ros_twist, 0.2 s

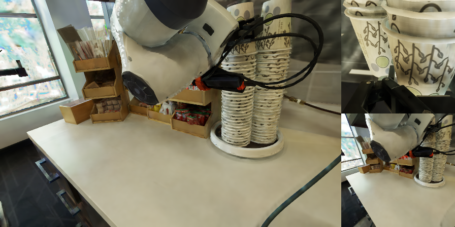R 691 -336 366, 96 -11 26, 11 99 1, 72. Camera 206 -510 342, 67 63 -39, 65 -75 -11

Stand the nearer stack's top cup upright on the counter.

twist: {linear: {x: 0.002, y: 0.001, z: -0.026}, angular: {x: 0.00, y: 0.00, z: 0.00}}
gripper: {position: 0.072}
